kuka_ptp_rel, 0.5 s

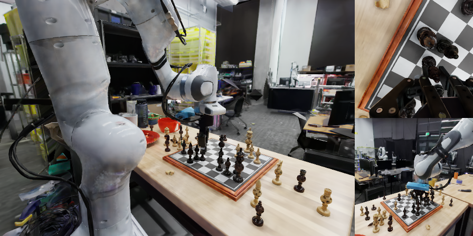R joints 5 -12 1 -150 0 139 66, 417 46 78, -2 0 -100, 86 51 -1, 20. Camera -109 -381 387, 65 72 -24, 75 -67 0

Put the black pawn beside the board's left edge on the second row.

PTP_REL {A1 0.00, A2 0.13, A3 0.01, A4 -0.07, A5 -0.01, A6 0.25, A7 0.01}
GRIP(3.4)
